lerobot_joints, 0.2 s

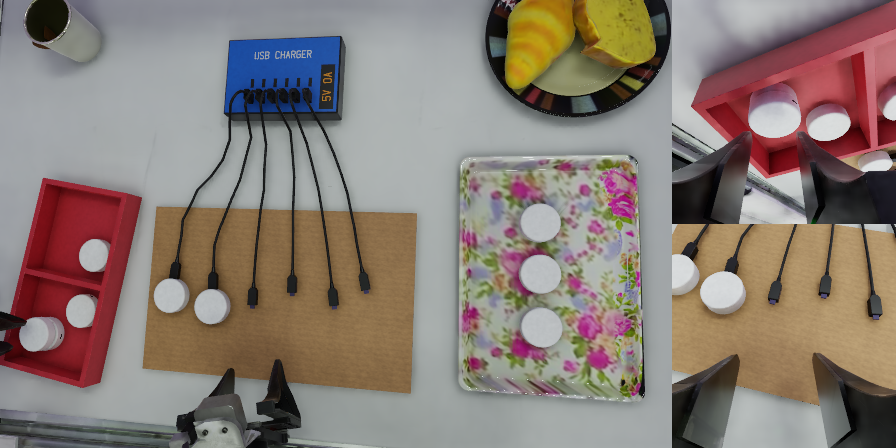R joints 83 99 44 5 62 47, 177 24 66, 91 20 -37, 21 -98 -2, 62. L joints 25 80 54 -56 -1 -35, 213 386 76, 11 6 -99, 86 -50 7, 36. Camera 300 -206 705, 11 19 -98, 2 -98 -19
{"right_j1.pos": 83.1, "right_j2.pos": 98.5, "right_j3.pos": 43.9, "right_j4.pos": 5.3, "right_j5.pos": 61.9, "right_j6.pos": 46.6, "right_grip.pos": 71, "left_j1.pos": 25.2, "left_j2.pos": 80.2, "left_j3.pos": 53.7, "left_j4.pos": -55.7, "left_j5.pos": -0.7, "left_j6.pos": -35.0, "left_grip.pos": 40}

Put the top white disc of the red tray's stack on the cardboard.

{"right_j1.pos": 83.2, "right_j2.pos": 98.5, "right_j3.pos": 43.9, "right_j4.pos": 5.4, "right_j5.pos": 61.9, "right_j6.pos": 46.6, "right_grip.pos": 71, "left_j1.pos": 25.2, "left_j2.pos": 80.2, "left_j3.pos": 53.7, "left_j4.pos": -55.7, "left_j5.pos": -0.7, "left_j6.pos": -35.0, "left_grip.pos": 43}
